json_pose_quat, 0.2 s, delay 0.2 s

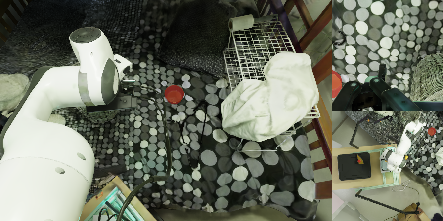R 297 404 377, 0 1 -100, -79 61 1, 70. Camera 183 31 1011, 32 32 -89, 71 -71 0
{"arm": {"position": [0.297, 0.404, 0.377], "rotation": [0.002, -0.442, 0.897, 0.007], "gripper": 0.070}}

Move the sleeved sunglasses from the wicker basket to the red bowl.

{"arm": {"position": [0.298, 0.474, 0.375], "rotation": [-0.001, -0.471, 0.882, 0.002], "gripper": 0.071}}
